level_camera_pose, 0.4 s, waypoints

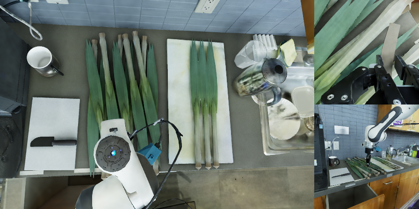R -26 784 -23, -1 100 -1, -61 -1 -79, 25. Camera 998, 14 97 18, 99 -14 0
R494696244499600499439499421025

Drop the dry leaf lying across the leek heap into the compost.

R472698219500600500460500408000
